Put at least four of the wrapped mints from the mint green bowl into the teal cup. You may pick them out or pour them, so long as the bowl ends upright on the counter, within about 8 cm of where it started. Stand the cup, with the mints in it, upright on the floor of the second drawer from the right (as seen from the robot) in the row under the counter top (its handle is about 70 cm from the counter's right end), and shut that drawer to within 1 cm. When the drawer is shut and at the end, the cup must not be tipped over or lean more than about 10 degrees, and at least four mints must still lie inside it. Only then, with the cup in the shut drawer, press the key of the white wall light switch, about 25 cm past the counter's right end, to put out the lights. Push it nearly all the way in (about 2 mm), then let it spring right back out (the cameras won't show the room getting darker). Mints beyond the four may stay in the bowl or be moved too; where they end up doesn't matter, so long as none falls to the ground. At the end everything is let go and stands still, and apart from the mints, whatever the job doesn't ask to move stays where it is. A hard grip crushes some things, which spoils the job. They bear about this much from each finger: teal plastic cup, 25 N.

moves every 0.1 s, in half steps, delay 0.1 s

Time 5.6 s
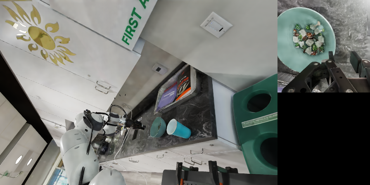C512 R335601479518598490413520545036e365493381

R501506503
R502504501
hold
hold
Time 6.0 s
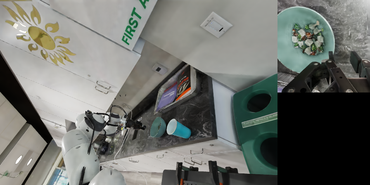C512 R335603479518598490414521546036e364495381

R501496498
R501496498
R500496496
R500498496
R505520493
R508542491
R513562490
R515578491
R513582495
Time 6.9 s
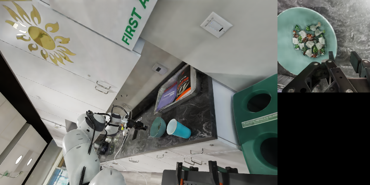C512 R336606478519597488414522546036e365496382

R512580497
R508566497
R506554501506500502500
R502536501506500502464
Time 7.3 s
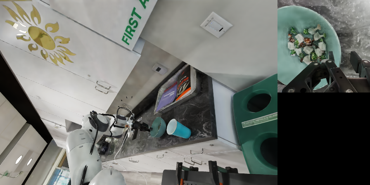C512 R338618477519597488414523545036e365501383

R501522503506500502464
R498512504506500502467
R498508504506500502477
R498508504506500502486
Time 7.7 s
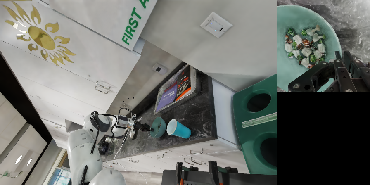C512 R338620477519597488414523545009e365502384

R500508500
R501482498
R502456496
R509420480
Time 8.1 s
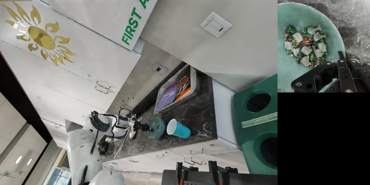C512 R338620478518598490414521546004e365500383

R516388463501500503497
R531380424503500508497
R544384388503500514497
R556398354504500517497
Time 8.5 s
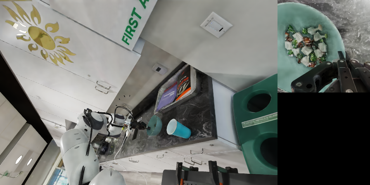C512 R340609476517598493413518546004e368491379

R563408333503500519497
R565414323503498519497
R564414321503496519497
R565412323505496518497
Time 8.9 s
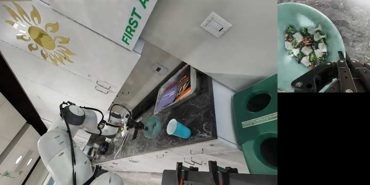C512 R350597456507600497413508548004e377468363

R564412327506496516497
R546430372506496511497
R528450414505494504497
R509470454504494502497
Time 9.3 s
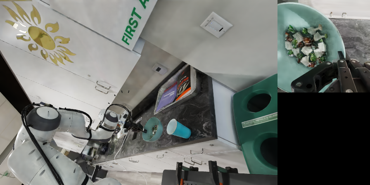C512 R357589439501600499413501549004e379455346

R494482478501494503497
R489488491498494504497
R491490496498496504497
R496488500
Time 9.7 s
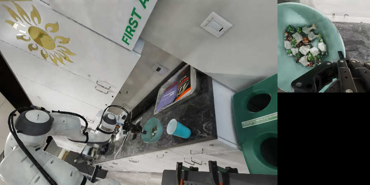C512 R358587434501600500412501548004e378452341

R498490499
R500492500
R501496498
hold
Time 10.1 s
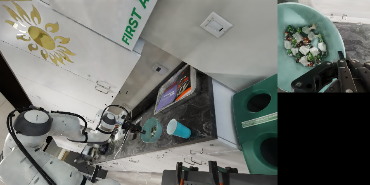C512 R357586435500600501412500547004e378452340

hold
hold
hold
hold
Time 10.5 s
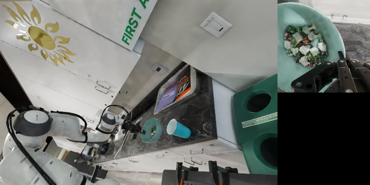C512 R358586434500600500411500547004e378452340

hold
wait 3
R508480501507502514497
R517460501514502528497
R531442498522502540497
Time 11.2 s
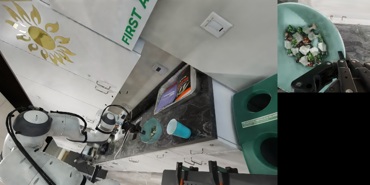C512 R357585434496600500412497547004e378451339

R546434494530504541497
R555434484535504541497
R558436477535506541497
R569436471537506544497
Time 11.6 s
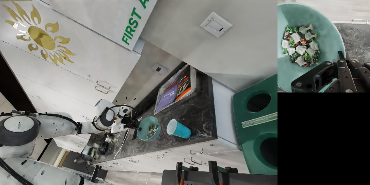C512 R361574435468594514419465547004e377448328

R579436462538508549497
R593440455539508552497
R600446449539508552497
R603460444536508548497
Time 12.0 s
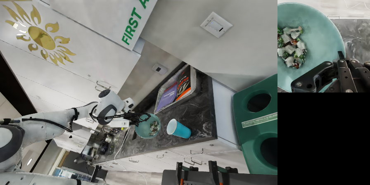C512 R370565431446579529432439540004e376446319

R599472442532508547497
R589486445526508542497
R580498450523508538497
R567508457517506531497
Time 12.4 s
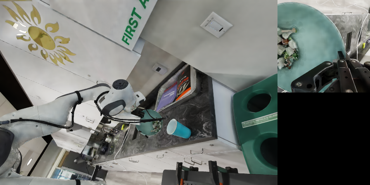C512 R383557424430556543451417528004e380446316

R557518464514504528497
R547524472509504524497
R540526478507504520497
R538526482505504519497
